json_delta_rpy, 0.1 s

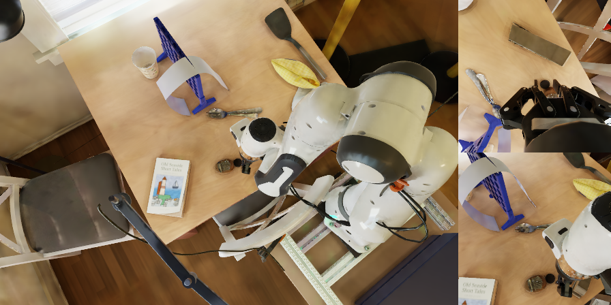R 334 170 46, 4 8 -100, -68 74 3, 45. Camera 161 366 1236, 19 -13 -97, -60 -80 -1

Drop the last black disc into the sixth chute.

{"arm": {"position": {"x": -0.4, "y": 0.1, "z": -2.5}, "rotation": {"roll": -0.1, "pitch": -0.4, "yaw": 0.7}, "grip": 0.50}}
